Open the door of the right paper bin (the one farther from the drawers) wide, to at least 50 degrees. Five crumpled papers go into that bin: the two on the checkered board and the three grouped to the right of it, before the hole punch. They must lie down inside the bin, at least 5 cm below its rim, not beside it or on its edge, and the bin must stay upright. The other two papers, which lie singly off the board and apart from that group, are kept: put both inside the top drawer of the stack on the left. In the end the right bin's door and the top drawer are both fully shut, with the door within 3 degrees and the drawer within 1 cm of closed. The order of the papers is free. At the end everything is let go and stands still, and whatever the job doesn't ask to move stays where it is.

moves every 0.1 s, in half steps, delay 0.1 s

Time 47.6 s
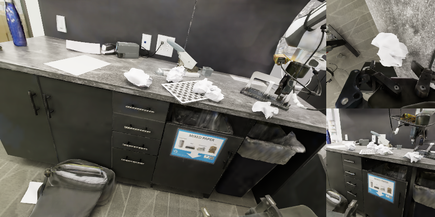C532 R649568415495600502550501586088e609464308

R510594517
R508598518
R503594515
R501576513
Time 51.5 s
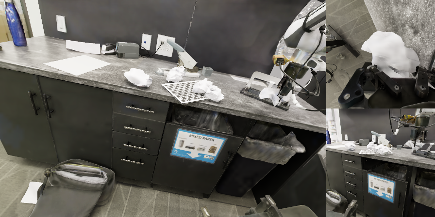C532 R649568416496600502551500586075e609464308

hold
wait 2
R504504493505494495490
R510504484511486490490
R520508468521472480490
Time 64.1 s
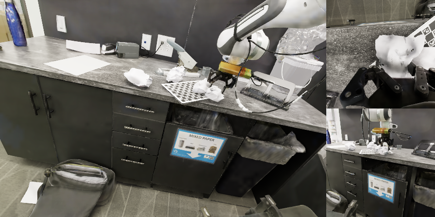C532 R587581442498599516402495518064e592473320

R500502498500500500460
R500504498500500500460
R500504498500500500460
R503504497500500500460
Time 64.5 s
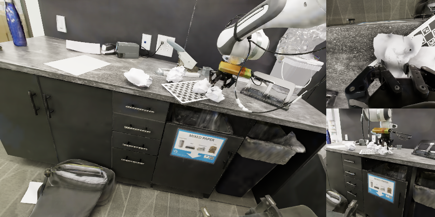C532 R586581442498599516402495517045e592473320

R503504497500500500460
R503504497500500500460
R503504497
R503504497
R503504497
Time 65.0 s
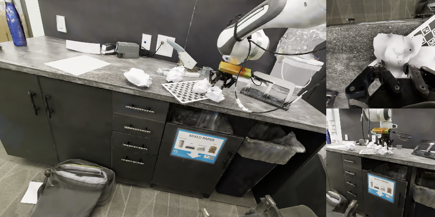C532 R586581442498599516402495517045e592473320

R503504497
R501488496
R501472496
R501440494
R502410492
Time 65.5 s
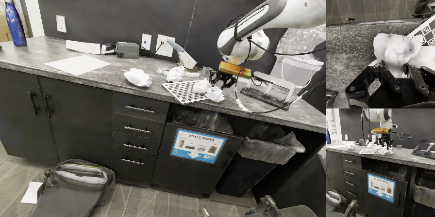C532 R587580443498599517402495517044e592473320

R501390488
R497380485
R495394486
R493414486
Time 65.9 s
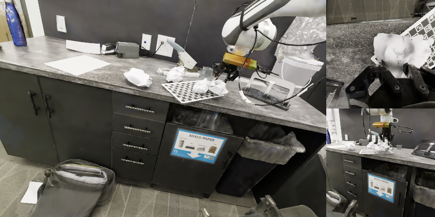C532 R588569442498598518402495517044e592469316

R493444488
R494464492
R493474494
R493478494
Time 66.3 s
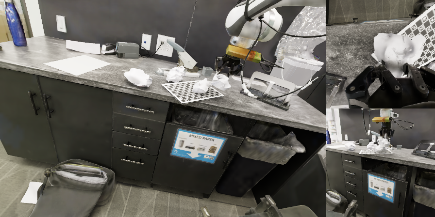C532 R588563441498598518402495517044e592467314

R493478494
R493478494
R495478497
R496482499
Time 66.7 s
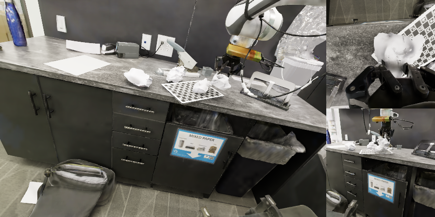C532 R587562441498599517402495517043e592467314

R496488499
R498496500
hold
R498504500
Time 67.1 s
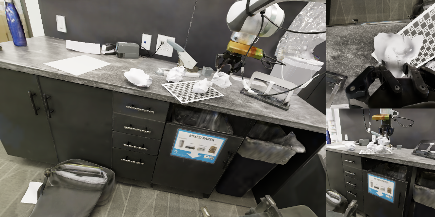C532 R587559441498599516402496517043e592466313

R498504500
R498504500
R498504500
R498504500
R498504500
R498504500
R498504500
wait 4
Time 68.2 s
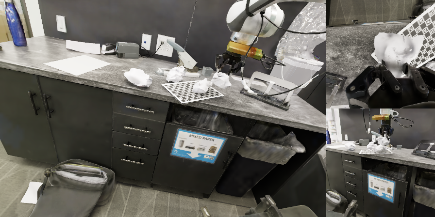C532 R587560440498599516402495517042e592466313

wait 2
R516504492504502499490
R531506481508502500490
R555510460516504500490
R575510438523504499490
R596510410530506497490
